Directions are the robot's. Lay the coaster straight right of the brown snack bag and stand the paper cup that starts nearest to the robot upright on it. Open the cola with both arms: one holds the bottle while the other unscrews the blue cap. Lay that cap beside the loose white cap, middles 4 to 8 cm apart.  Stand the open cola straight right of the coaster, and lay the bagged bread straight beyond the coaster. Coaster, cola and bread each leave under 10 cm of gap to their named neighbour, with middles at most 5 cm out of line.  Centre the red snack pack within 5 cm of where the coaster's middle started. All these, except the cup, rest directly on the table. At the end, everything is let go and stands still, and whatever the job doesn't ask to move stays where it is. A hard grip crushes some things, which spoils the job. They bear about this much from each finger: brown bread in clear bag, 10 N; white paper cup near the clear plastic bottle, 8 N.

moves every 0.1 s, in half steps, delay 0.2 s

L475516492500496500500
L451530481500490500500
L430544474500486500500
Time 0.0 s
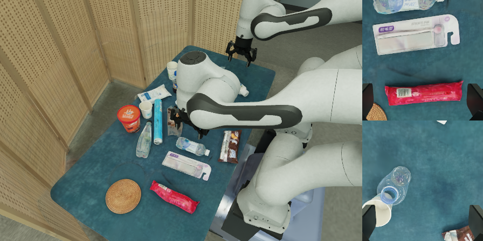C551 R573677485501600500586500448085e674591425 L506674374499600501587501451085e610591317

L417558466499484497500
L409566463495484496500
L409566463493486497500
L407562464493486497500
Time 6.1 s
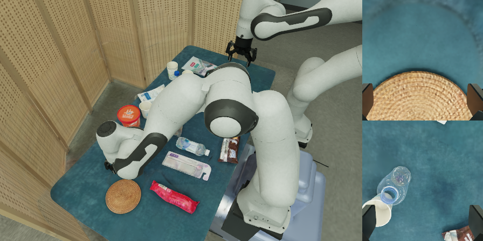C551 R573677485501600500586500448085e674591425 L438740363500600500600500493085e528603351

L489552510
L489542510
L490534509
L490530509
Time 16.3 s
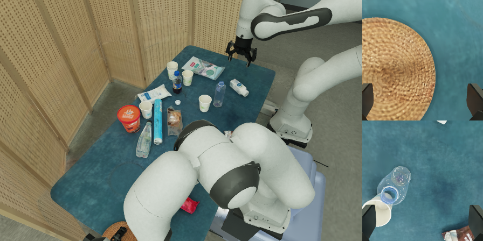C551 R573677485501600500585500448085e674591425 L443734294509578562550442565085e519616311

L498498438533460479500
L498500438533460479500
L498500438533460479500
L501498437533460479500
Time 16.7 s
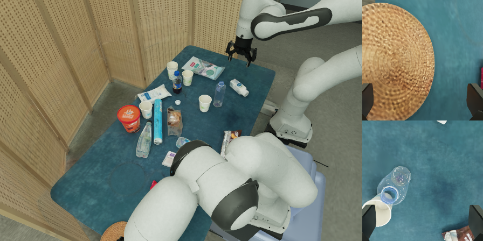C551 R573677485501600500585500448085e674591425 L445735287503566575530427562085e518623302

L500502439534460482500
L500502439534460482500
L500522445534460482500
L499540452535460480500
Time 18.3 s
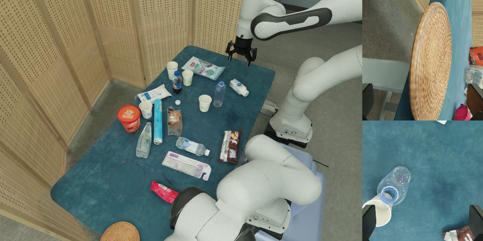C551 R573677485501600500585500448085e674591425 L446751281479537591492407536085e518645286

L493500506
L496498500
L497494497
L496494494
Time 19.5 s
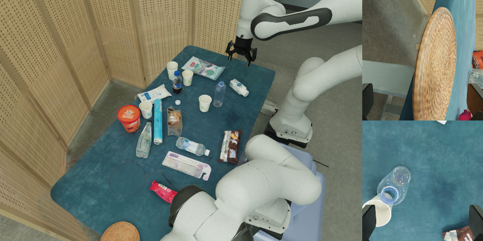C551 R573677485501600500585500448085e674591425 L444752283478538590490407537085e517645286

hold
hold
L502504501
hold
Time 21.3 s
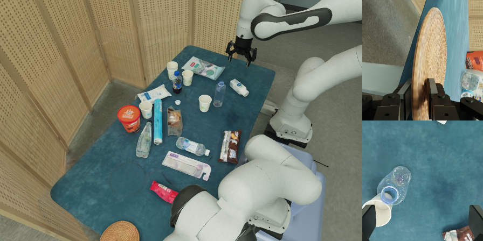C551 R573677485501600500585500448085e674591425 L444749283477536591491407535013e518643286

L502518496
L502518496
L502518496
L502518496
L503490499
L503464499
L500432504492500499490
L501406509486500496490
L500376526481502494490
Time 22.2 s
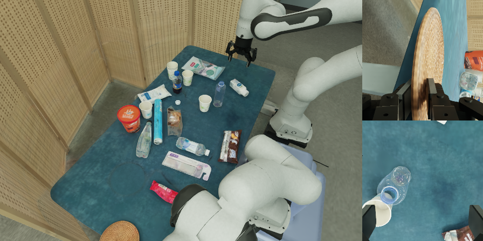C551 R573677485501600500585500448085e674591425 L443747283477536590492407535011e519640287

L501354544473502491490
L500344556466502488491
L502340566462502488493
L510378557473502491493
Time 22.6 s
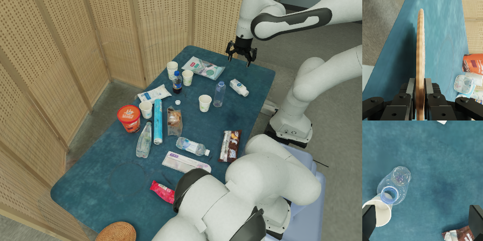C551 R573677485501600500585500448085e674591425 L441731285477547585489412546007e522626294

L518422540485502494493
L524466521495500496493
L524496506
L517504501
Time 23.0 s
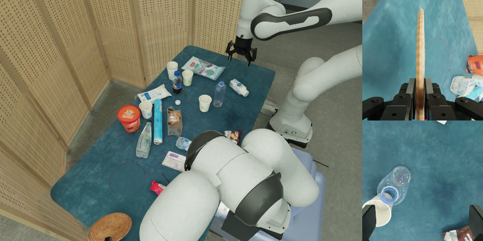C551 R573677485501600500585500448085e674591425 L440715292479558579487418556007e527611304

L510496502
L503490503
L500488504
L500488504
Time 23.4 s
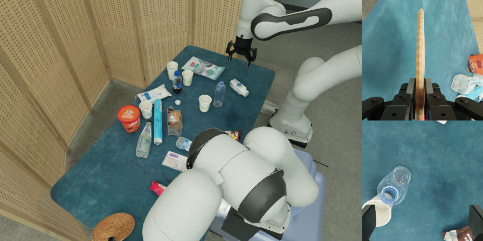C551 R573677485501600500585500448085e674591425 L442717291479558579485418556007e527610305

L500488504
L499490502
L500494500
hold
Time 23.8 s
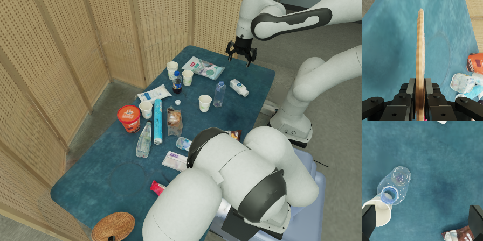C551 R573677485501600500585500448085e674591425 L442716292480557579486418556007e528609305

hold
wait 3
L513494525500506500493
L529488549500510500493
L541480572500514500493
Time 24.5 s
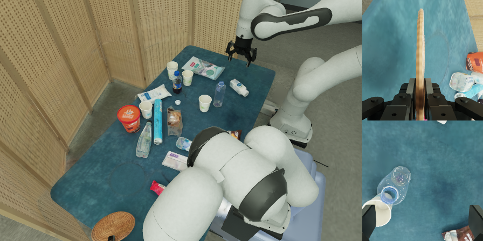C551 R573677485501600500585500448085e674591425 L442716292481557579486418556007e528609306

L541480568499510502493
L549478573499510502493
L554476578498512504493
L560476583498512504493
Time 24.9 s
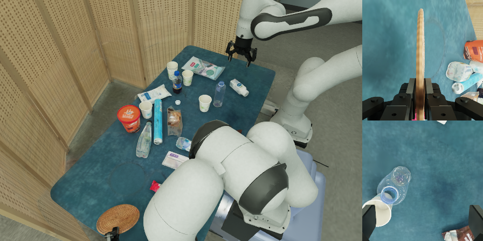C551 R573677485501600500585500448085e674591425 L446713301487557581489418556007e530606309

L551482570498510504493
L552482572497510503493
L553484575497510503493
L556484583496512505493
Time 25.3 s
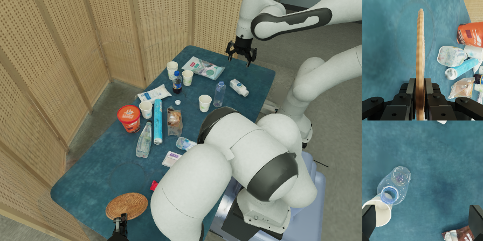C551 R573677485501600500585500448085e674591425 L452710311493556582493417556007e534601314

L547488568496508505493
L548486571494508504493
L552484572494510504493
L557482579494512504493
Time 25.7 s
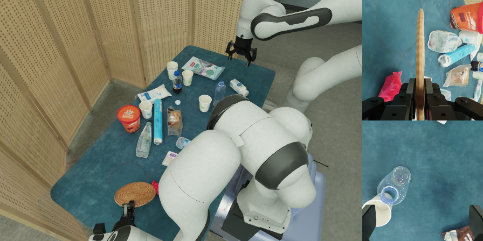C551 R573677485501600500585500448085e674591425 L458707322498556583497417556007e539596318

L548486566496508505493
L550488567496508505493
L552488570494510504493
L558488577494512504493
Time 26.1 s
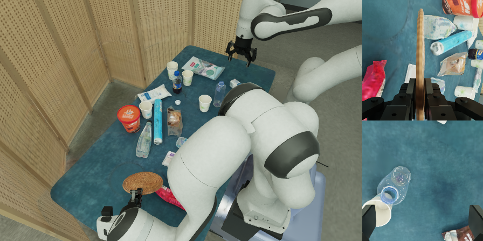C551 R573677485501600500585500448085e674591425 L465704333504557582502418557007e545592322

L548490564494510504493
L551492568494508504493
L556492568494510504493
L562492574495510502493
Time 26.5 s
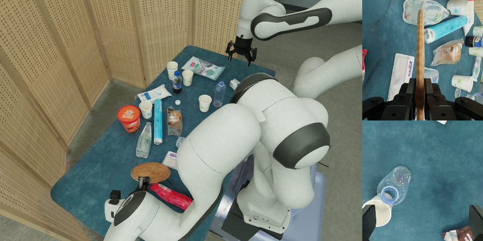C551 R573677485501600500585500448085e674591425 L471701343510557582506418557007e551589326

L552496562495508502493
L554496562495508502493
L557498564495508502493
L565498572495510502493
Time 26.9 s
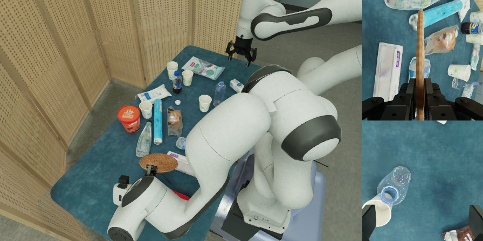C551 R573677485501600500585500448085e674591425 L477700352514557581510418556007e556587328

L555500559494508504493
L556502561494508504493
L560504563494508504493
L566504570494508504493
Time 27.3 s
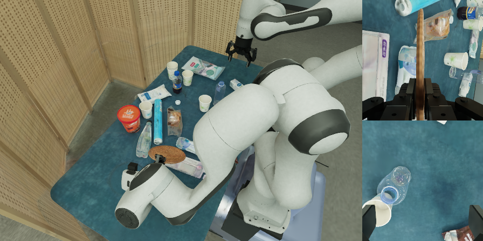C551 R573677485501600500585500448085e674591425 L485699361520557580514418555007e561585331

L553506558495506502493
L556506561495504502493
L557506564497504503493
L563506571497504503493
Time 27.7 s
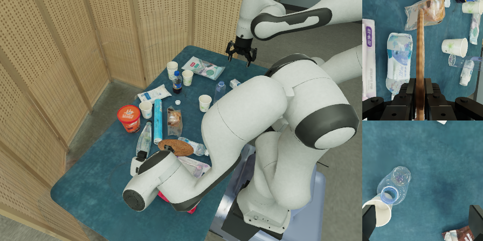C551 R573677485501600500585500448085e674591425 L493699370527558577519419555007e566584333

L553506560
L554506562497502503493
L556506563497502503493
L562506573498504504493
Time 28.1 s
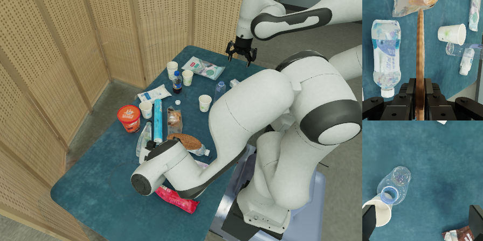C551 R573677485501600500585500448085e674591425 L501699379532558575523419554007e571584335

L550506561
L554506562497502503493
L556506561497502503493
L561508570497504503493
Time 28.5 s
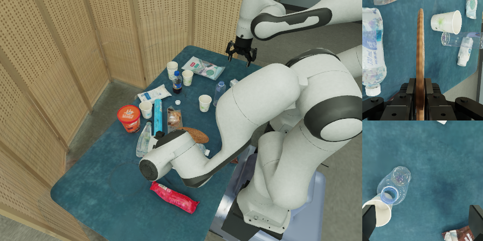C551 R573677485501600500585500448085e674591425 L510700388537558572527419552007e575583337

L550508556
L553508558497502503493
L555508559497502503493
L560508567497502503493
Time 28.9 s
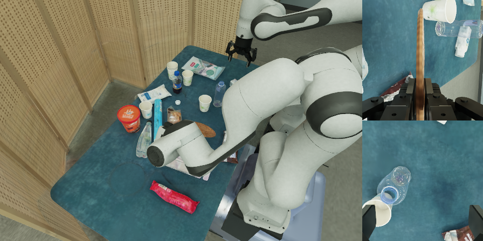C551 R573677485501600500585500448085e674591425 L519700398542559569531419550007e579583338

L551510554497500503493
L552510555497502503493
L553510558497502503493
L559510565497504503493
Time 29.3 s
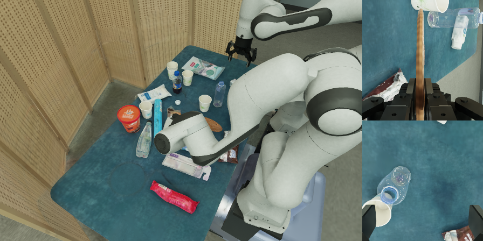C551 R573677485501600500585500448085e674591425 L527700407547559566534419548007e582583339

L549510554
L552510555496502505493
L554510556497502503493
L560510563497504503493
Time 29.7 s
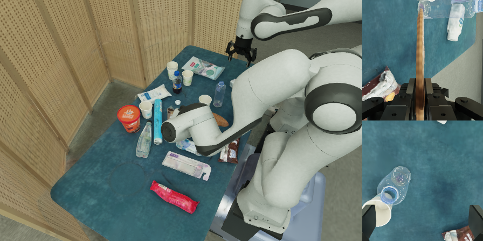C551 R573677485501600500585500448085e674591425 L534701415550559563537419546007e583583340

L548510551
L549510554497502503493
L549510558497502503493
L554510567497504503493
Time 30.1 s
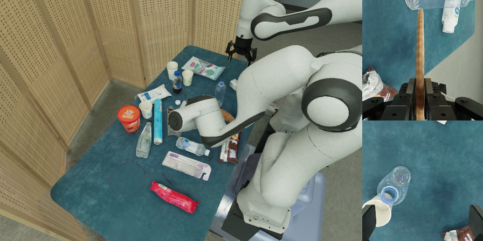C551 R573677485501600500585500448085e674591425 L544701424554560559541420543007e584583341

L542510559
L543518562497502501493
L544528565498504499493
L551540570498506499493
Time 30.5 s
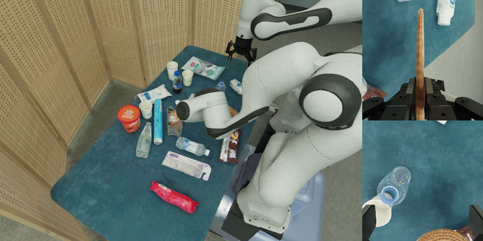C551 R573677485501600500585500448085e674591425 L551701431556561556545421542007e585584342

L539538560
L540552559497506497493
L540564554499506497493
L543576558499508497493
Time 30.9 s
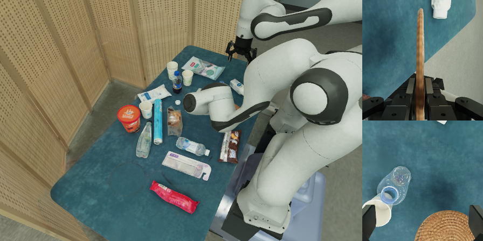C551 R573677485501600500585500448085e674591425 L559705438559562551548422539007e582584345

L534566547501506498493
L535572545502506496493
L531572544502504496493
L530572541501504498493
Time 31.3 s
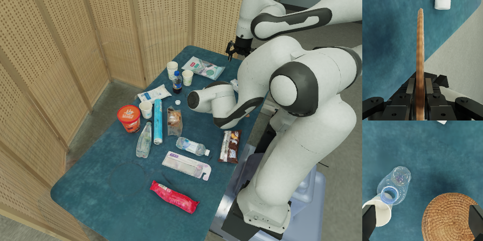C551 R573677485501600500585500448085e674591425 L566713444563562546550422537007e572585352

L529568539501504498493
L523558534
L514550528
L507546520
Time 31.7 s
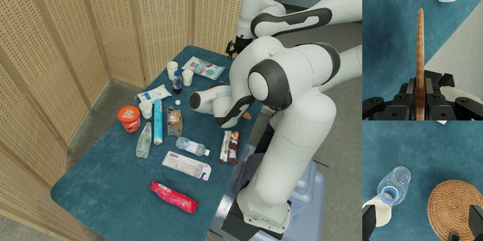C551 R573677485501600500585500448085e674591425 L571720447566562543552422535007e565588358

L504540517
L503538514502496501493
L503536514
L503534514
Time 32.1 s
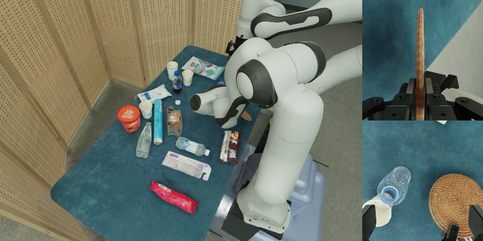C551 R573677485501600500585500448085e674591425 L572725448566562543552421534007e560590362

L503534514
L501532513
L500526511
L500522511500494500493
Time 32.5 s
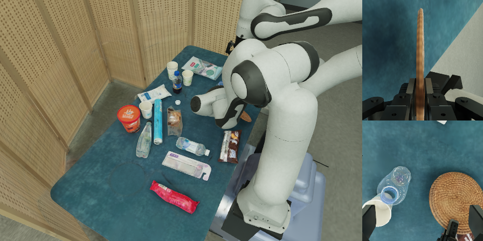C551 R573677485501600500585500448085e674591425 L572727449566562542552421533007e558591363

L498518510500494500493
L498516510500494500493
L498514510500494500493
L499514508500494500493
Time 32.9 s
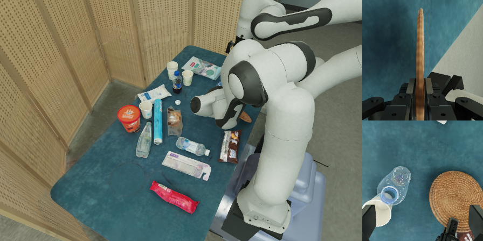C551 R573677485501600500585500448085e674591425 L572728449567561542552421533007e556592364

L499514508
L501510507
L502506505
hold
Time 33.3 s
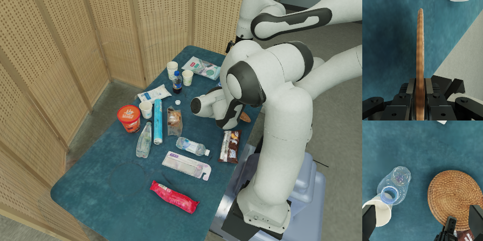C551 R573677485501600500585500448085e674591425 L572730450566561544551421534007e555593365

hold
hold
L499496497
L499498497
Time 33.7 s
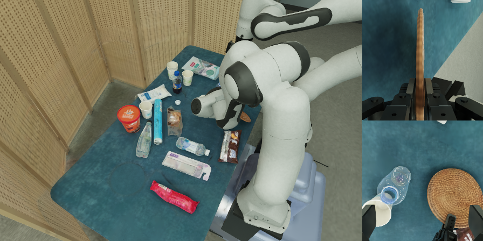C551 R573677485501600500585500448085e674591425 L572730450566561544551421534007e554593366

L499498497
L499498497
L499498497
L499498497
L499498497
L496514494492500514538
L492530492482500527538
L488546488475500537538
L494552484471502538526
L493554482474502530514
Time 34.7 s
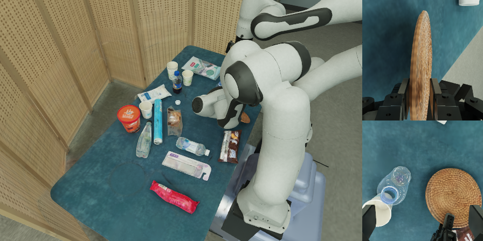C551 R573677485501600500585500448085e674591425 L570734451559569542558428538031e556593367

L490556478478502525500
L481554474482502516500
L474552469484502511500
L465540465489502506500
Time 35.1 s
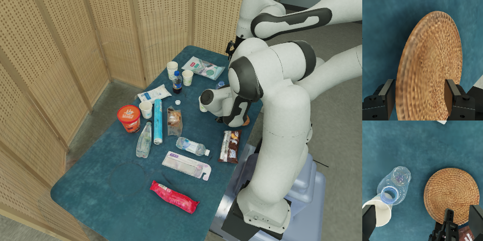C551 R573677485501600500585500448085e674591425 L569739449547581535568442544045e558594369

L460528466492500503500
L460470472491506507500
L462418477491510511500
L454376500489514515500
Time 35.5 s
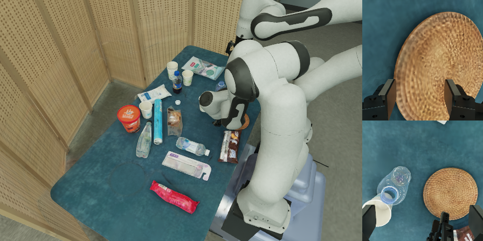C551 R573677485501600500585500448085e674591425 L563743446544584531570446546045e558593368

L449348517490514518500
L440346533489514521500
L436354547489514521500
L433370560487514520500
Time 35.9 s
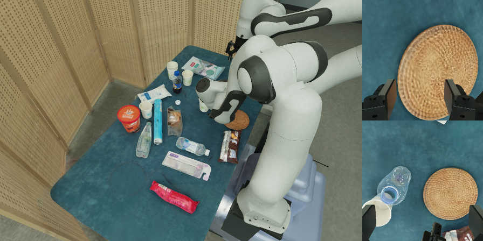C551 R573677485501600500585500448085e674591425 L556726450540588526577453542045e564589362

L429384568487514520500
L421402577485516520500
L412414584485516520500
L412444582484514517500
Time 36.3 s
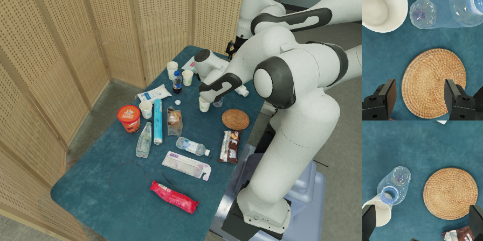C551 R573677485501600500585500448085e674591425 L546706461531593521586464537045e569587357

L416472579485512515500
L419496576484510513500
L439510556485506509500
L439516556485506509500
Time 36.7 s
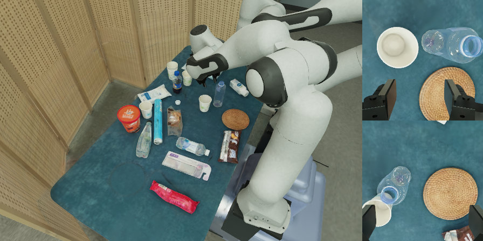C551 R573677485501600500585500448085e674591425 L535695472523596516592474530045e564589361

L433518558486506512500
L423516563486506513500
L434514552488504512500
L431516555488504512500
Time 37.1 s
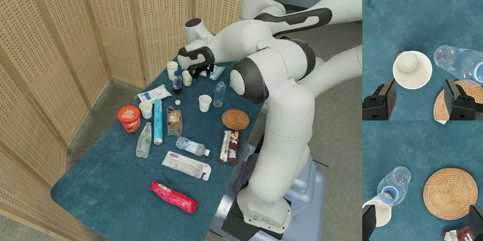C551 R573677485501600500585500448085e674591425 L527696481519597512594478527045e557594369

L428518556487504514500
L418518563485504515500
L431516553486502512500
L428518556487504514500
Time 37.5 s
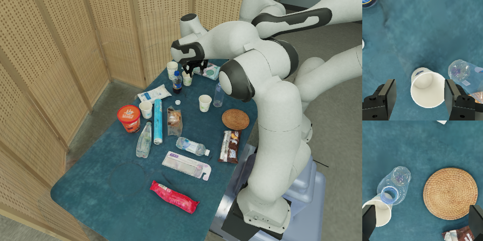C551 R573677485501600500585500448085e674591425 L519697489515598510596483523045e551601377

L423520558487504516500
L417520562487504516500
L427516553489504515500
L430516551489504515500
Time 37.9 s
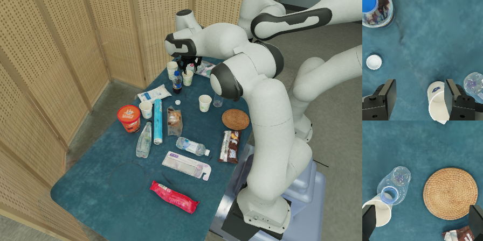C551 R573677485501600500585500448085e674591425 L511698497511599507597488520045e547609385

L436516542489504515500
L441514536490504513500
L446510529490504513500
L450510524491502511500
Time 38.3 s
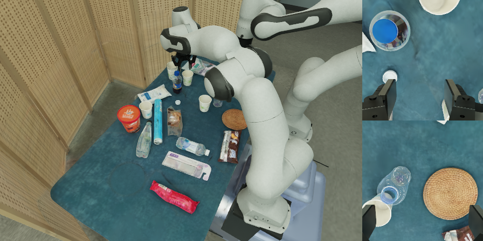C551 R573677485501600500585500448085e674591425 L505699505507600505598492518045e545618392

L455508518491502511500
L459508515491502511500
L460508511491502511500
L463508510493502512500
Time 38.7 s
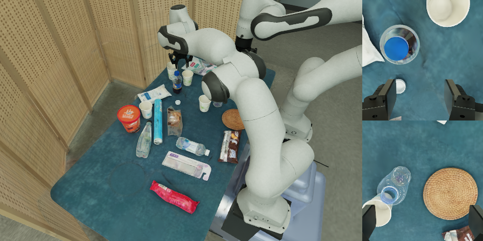C551 R573677485501600500585500448085e674591425 L501700509506600504598494516045e544625396

L464508508493502512500
L465508505493500512500
L470506498491500511500
L474506495492500509500
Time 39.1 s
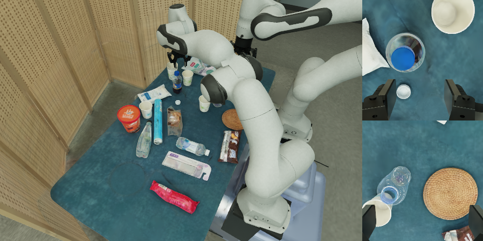C551 R573677485501600500585500448085e674591425 L499700511504600504599495515045e543630399

L477504492492500509500
L478504491492500509500
L478504491492498509500
L483504493494498508500
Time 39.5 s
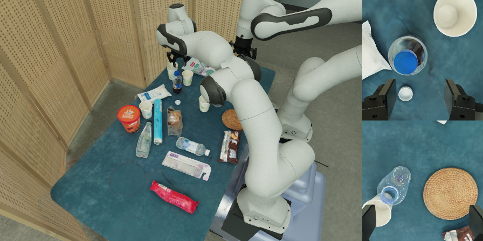C551 R573677485501600500585500448085e674591425 L498700511503600502599497515045e543632400

L490504498496498505500
L496502498
hold
hold
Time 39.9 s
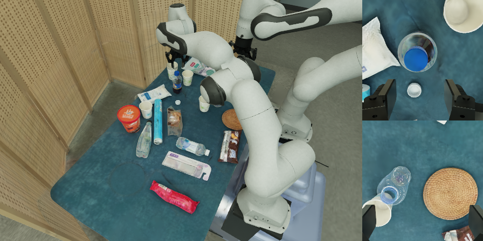C551 R573677485501600500585500448085e674591425 L496701511500600500599500514045e543633401

hold
hold
hold
L495522511
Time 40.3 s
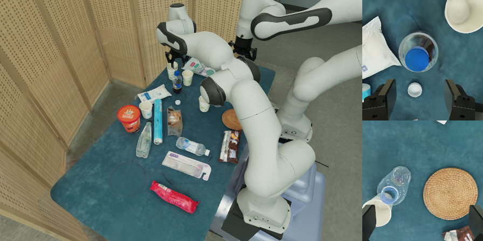C551 R573677485501600500585500448085e674591425 L496701511500600500599500515045e543635402

L489538521
L486550529
L486554533e505622539
L488552528
